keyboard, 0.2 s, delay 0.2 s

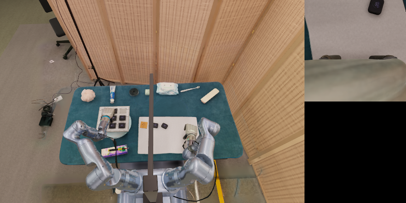R 227 1204 474, -46 88 10, 22 0 98, 56, tips -21 88 126, -35 132 145, -32 80 87, -47 77 77, -62 78 66. L -317 1181 597, 17 99 2, 4 -2 100, 45, tips 0 88 124, 17 128 143, 24 77 98, 36 78 78, 52 78 69. Camera 1287, -1 85 53, 100 1 0

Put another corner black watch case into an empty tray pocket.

R> z5 L> r7 s1 z7
